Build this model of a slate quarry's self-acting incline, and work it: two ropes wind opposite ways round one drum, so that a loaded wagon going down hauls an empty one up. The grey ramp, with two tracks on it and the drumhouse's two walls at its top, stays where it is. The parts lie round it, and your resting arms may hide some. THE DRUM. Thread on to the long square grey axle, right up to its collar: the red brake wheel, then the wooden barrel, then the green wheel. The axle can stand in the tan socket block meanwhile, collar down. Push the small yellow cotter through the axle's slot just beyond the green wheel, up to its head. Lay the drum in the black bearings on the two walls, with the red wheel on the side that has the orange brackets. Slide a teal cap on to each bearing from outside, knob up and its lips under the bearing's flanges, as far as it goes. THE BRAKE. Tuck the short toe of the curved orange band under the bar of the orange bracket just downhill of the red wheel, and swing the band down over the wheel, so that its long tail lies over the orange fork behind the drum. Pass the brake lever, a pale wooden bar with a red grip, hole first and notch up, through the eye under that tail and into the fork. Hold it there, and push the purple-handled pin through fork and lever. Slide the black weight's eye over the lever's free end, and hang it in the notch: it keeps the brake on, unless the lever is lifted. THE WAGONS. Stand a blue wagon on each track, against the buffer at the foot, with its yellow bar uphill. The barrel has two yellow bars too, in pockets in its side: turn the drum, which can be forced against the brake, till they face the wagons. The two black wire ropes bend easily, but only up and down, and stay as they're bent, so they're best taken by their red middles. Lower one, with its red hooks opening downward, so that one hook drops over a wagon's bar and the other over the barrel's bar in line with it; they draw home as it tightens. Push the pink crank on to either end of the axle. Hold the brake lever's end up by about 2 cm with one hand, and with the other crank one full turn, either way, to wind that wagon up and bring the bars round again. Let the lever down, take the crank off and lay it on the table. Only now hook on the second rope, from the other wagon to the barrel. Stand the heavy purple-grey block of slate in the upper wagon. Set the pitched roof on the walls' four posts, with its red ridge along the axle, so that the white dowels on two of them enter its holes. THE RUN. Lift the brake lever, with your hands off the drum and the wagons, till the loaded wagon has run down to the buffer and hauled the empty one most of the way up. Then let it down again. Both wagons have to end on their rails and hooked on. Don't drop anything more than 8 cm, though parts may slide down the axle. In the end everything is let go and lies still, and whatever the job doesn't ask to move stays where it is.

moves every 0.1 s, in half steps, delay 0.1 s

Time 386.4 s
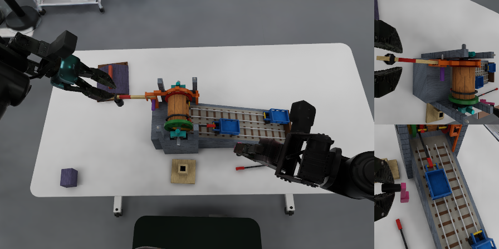C566 R533676307461586533584548476013e626600236 L441664350564577501501500400025e389608264

R545504521501506492490
R559508522499506488490
R570508531499508484490
R545504521499506490490
R543504521499506492490
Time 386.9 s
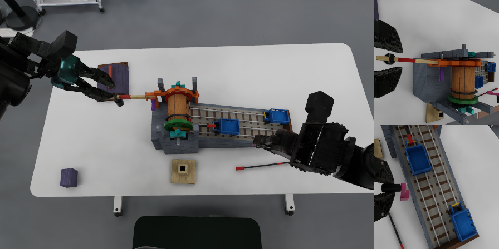C566 R547678313472590534587539471013e627598235 L441664350564577501501500400025e389608264

R556508524499508488490
R570508529501510486490
R545506519501506490490
R547508519499506490490e498510498
R554512524499508488490e498512500
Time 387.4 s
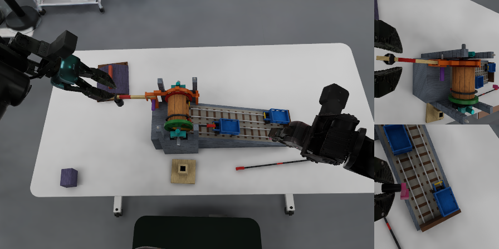C566 R560680318483592535589530465013e627597235 L441664350564577501501500400025e389608264

R566518529499510486490
R541512517499506492490
R541514517499508492490
R555520522499508488490
R562526526499510486490
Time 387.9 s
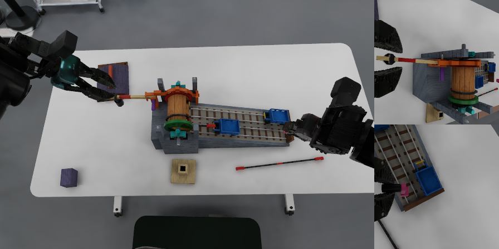C566 R574683324494594535588521458013e626599236 L441664350564577501501500400025e389608264

R539518515499506490490
R535526513499506490490
R545540517497510486490
R539538513497510488490
R524540506497506492490
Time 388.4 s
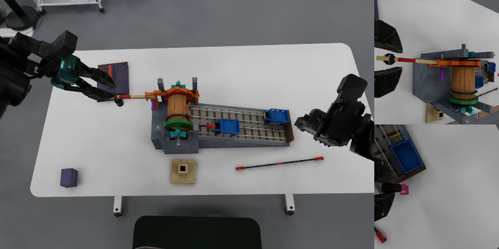C566 R586690329508594534587511451013e625602239 L441664350564577501501500400025e389608264

R522544504497506492490
R512546497496502496490
R507540492
R511534489
R513530487e499514490
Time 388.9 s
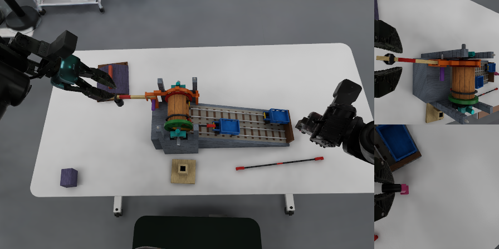C566 R590698331512594532585506448013e623605241 L441664350564577501501500400025e389608264

R521522483e503508484
R523516482
R527514482
R528520478
R526528474
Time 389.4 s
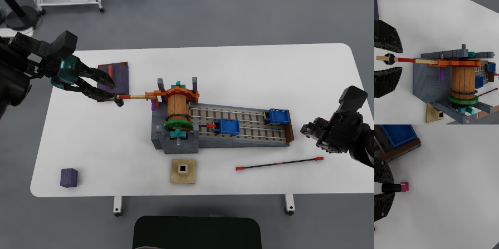C566 R596702328512594533585507449013e624606238 L441664350564577501501500400025e389608264

R526534472
R510528477
R511516489
R511516491
R513520487
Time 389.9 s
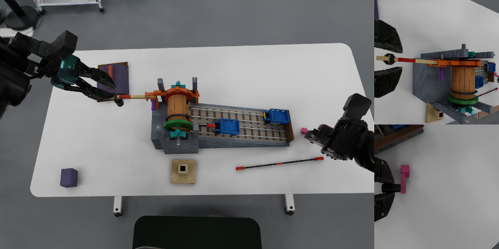C566 R600707325512594532586507449014e625605236 L441664350564577501501500400025e389608264

R509514491
R507514492
R506514494
R507516492
R505516492
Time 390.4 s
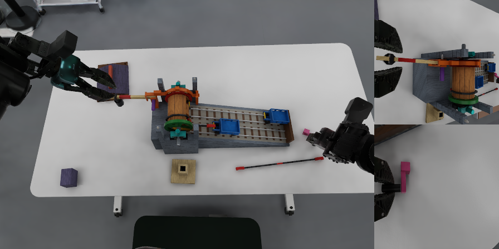C566 R602709323512594532586506449014e625605235 L441664350564577501501500400025e389608264

R503514492
R500510494
R498506498
R498504498
R498504498
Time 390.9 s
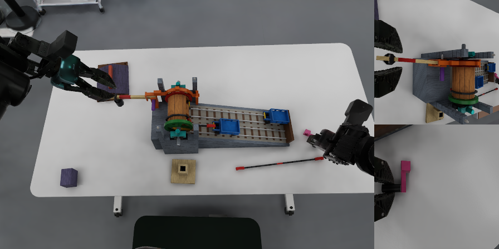C566 R603711323513594532586506449014e625606235 L441664350564577501501500400025e389608264

R500504498
R500502498
hold
hold
R498500498500500500514
R500500498500500500511
R500500500500500500509
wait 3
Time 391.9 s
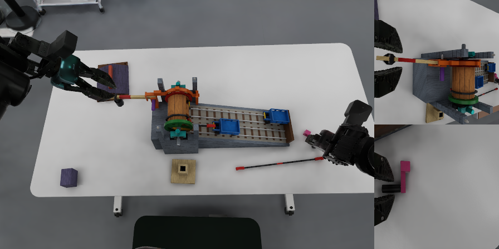C566 R603711322513594532586506449023e625605235 L441664350564577501501500400025e389608264

hold
R497478492
R493458485
R495452488
R494458494
R494474498504492500500
R492486501508484501500
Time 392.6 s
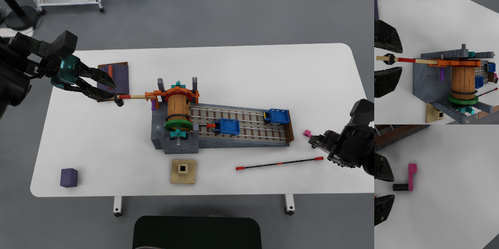C566 R602703319512594532586506449023e627601231 L441664350564577501501500400025e389608264

R490492497510474501500
R487494491510468503500
R487494489508466503500
R487492491510464501500
R487492491510462503500
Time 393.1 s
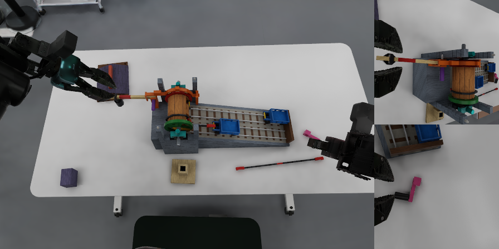C566 R599701319502591541595511471023e629596227 L441664350564577501501500400025e389608264

R487494487508462503500
R489492489508464501500
R487492489508464501500
R485492489508464501500
R487492489508464503500
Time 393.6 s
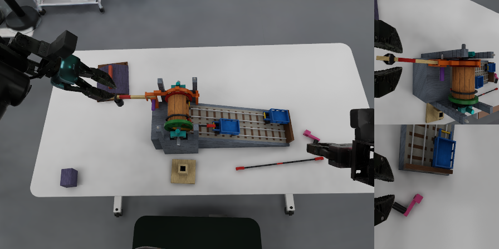C566 R594698317483586548598514511023e630591223 L441664350564577501501500400025e389608264

R485490489508462503500
R489490489506462500500
R489490489506464498500
R490490493506464498500
R488490493506462500500
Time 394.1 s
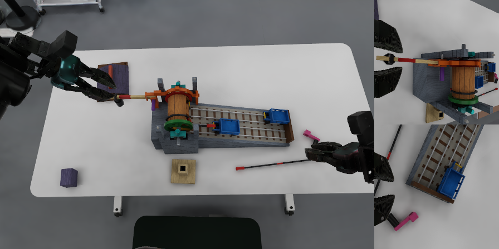C566 R590696314465583543588513546023e630589222 L441664350564577501501500400025e389608264

R488488495506464500500
R486488497506464498500
R484488497506462498500
R484488497506462498500
R486490497506462498500
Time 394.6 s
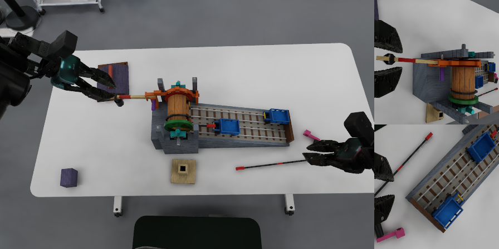C566 R586694311452582531566510574023e630590223 L441664350564577501501500400025e389608264

R484492499506462498500
R484494499506464496500
R484496497504464496500
R484496497504462496500
R484500499504462494500
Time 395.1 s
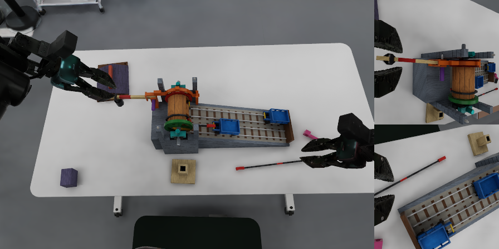C566 R582693308446583516536506593023e629593226 L441664350564577501501500400025e389608264

R482502499504462494500
R482506501506464496500
R486510501504468494500e489536515
R490508499502480496500e491530509
R488506501502486500500
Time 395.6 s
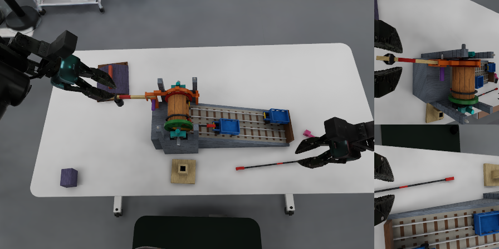C566 R579695307448585501505502600023e628600231 L441664350564577501501500400025e389608264

R494510498502486496500
R490510501502486496500
R492506501502490498500
R494506502502490500500
R496508500500488498500
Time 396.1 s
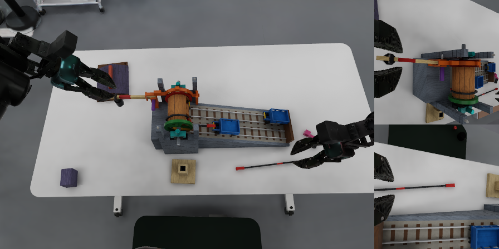C566 R577697306450586496493500600023e626604233 L441664350564577501501500400025e389608264

R494506502500494498500
R496500504
hold
hold
R492516501
R486532501
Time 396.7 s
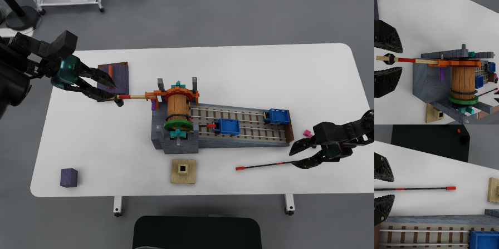C566 R576699306451587495490500599023e625605234 L441664350564577501501500400025e389608264

R482542497
R482544495
R484536495
R488528495
R492522499
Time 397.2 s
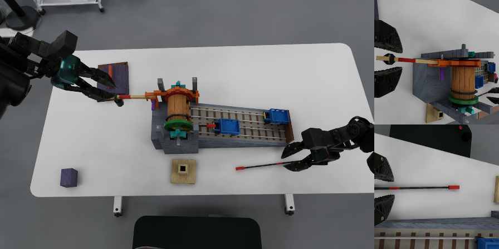C566 R573708306451587495490500599023e623610236 L441664350564577501501500400025e389608264

R490522497
R492512497500500500476
R496504498500500500476
R500502500500500500484
hold
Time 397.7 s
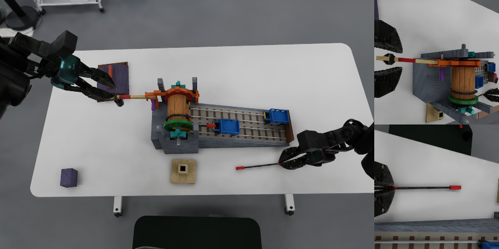C566 R571711306451587495490500599003e622612237 L441664350564577501501500400025e389608264

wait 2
R498486498
R498472500
R502458502
R502448506
R502454504
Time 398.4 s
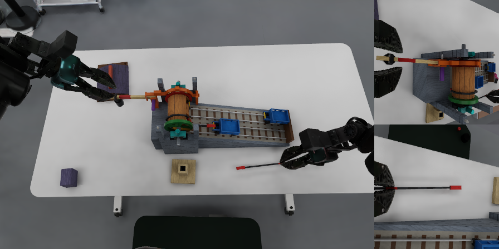C566 R571706305451587494490501599003e624609235 L441664350564577501501500400025e389608264

R500464504
R500482504
R500492504
R500496502
R500496502
